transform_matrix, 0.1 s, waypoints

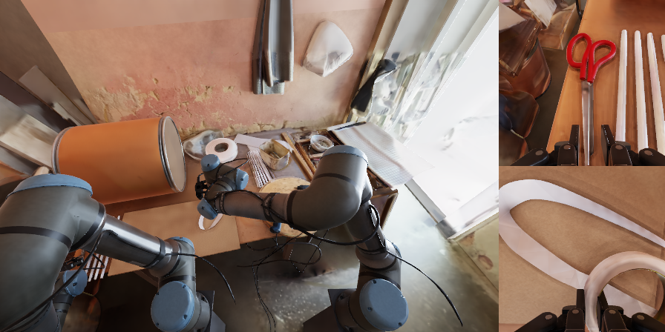R 440 223 58, 0 -1 -100, 98 19 0, 14. L 195 818 38, 62 23 -75, 36 -93 1, 25. Camera -104 74 911, 69 0 -72, -1 -100 -1
right matrix: -0.193 0.981 -0.002 0.440 0.981 0.193 -0.009 0.223 -0.008 -0.004 -1.000 0.058; gripper: 0.014
left matrix: 0.696 0.356 0.624 0.195 0.272 -0.935 0.230 0.818 0.664 0.010 -0.747 0.038; gripper: 0.025

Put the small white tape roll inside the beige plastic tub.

right matrix: -0.189 0.982 0.002 0.441 0.982 0.189 -0.005 0.224 -0.005 0.001 -1.000 0.075; gripper: 0.000
left matrix: 0.695 0.357 0.624 0.191 0.266 -0.934 0.239 0.817 0.668 0.000 -0.744 0.053
